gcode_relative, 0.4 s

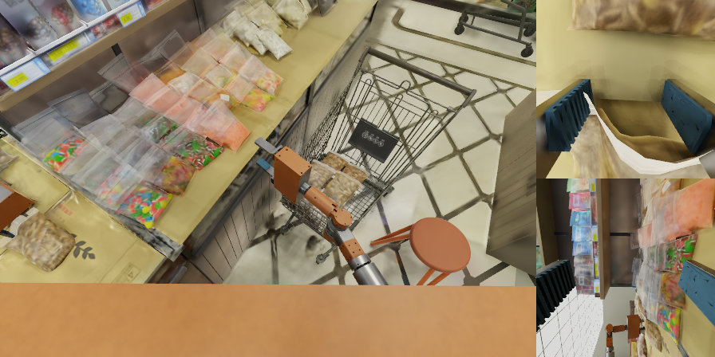R 517 24 215, 70 71 0, 1 0 -100, 88. L 356 782 43, 11 19 -98, 88 -48 0, 57. Base. Camera 63 0 802, 53 0 -85, 1 -100 0

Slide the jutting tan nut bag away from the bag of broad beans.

T2 G91 G1 X-10.3 Y-14.5 Z-1.8 A-0.2 B0.1 C2.5 S56.1
